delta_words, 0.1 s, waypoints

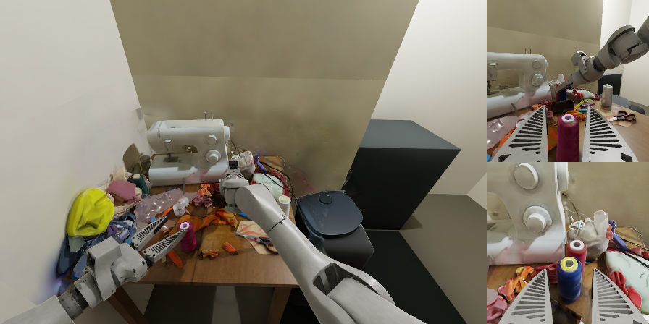R -40 565 662, -8 56 82, 100 0 10, 78. L -209 511 378, 55 11 83, 83 0 -56, 73. Base. Camera 661, 1 57 82, 100 -2 0

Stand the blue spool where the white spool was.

R down 7 away 9 tipaway 0 open 1 L right 0 tipnear 1 open 1 B500500500
